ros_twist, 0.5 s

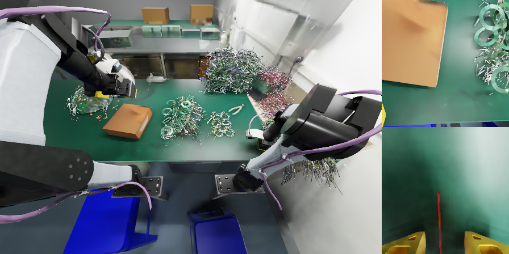R 190 -402 12, 0 0 -100, 95 -32 0, 25. L 271 264 297, 44 -3 -90, -4 -100 1, 93. Camera -85 -1 552, 61 -2 -80, -3 -100 1

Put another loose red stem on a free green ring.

right_twist: {linear: {x: 0.000, y: 0.001, z: -0.001}, angular: {x: 0.00, y: 0.01, z: -0.01}}
right_gripper: {position: 0.016}
left_twist: {linear: {x: 0.000, y: 0.000, z: 0.000}, angular: {x: 0.00, y: 0.00, z: 0.00}}
left_gripper: {position: 0.093}
